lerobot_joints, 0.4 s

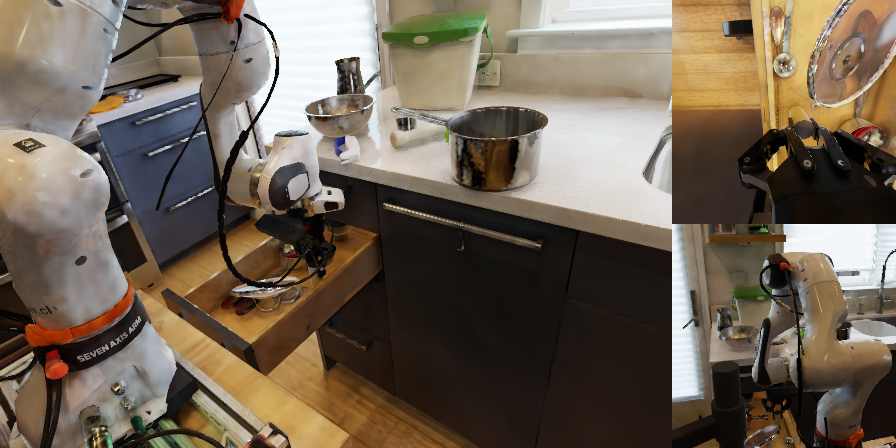R joints 6 39 1 -136 -3 175 12, 454 67 -233, -1 1 -100, 4 100 1, 33. Camera -73 -554 366, 61 61 -51, 64 -75 -14
{"j1.pos": 6.1, "j2.pos": 38.7, "j3.pos": 1.1, "j4.pos": -136.4, "j5.pos": -3.3, "j6.pos": 175.3, "j7.pos": 11.8, "grip.pos": 37}

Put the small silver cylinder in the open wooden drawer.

{"j1.pos": 7.6, "j2.pos": 41.7, "j3.pos": 0.3, "j4.pos": -134.0, "j5.pos": -3.9, "j6.pos": 176.5, "j7.pos": 11.7, "grip.pos": 0}
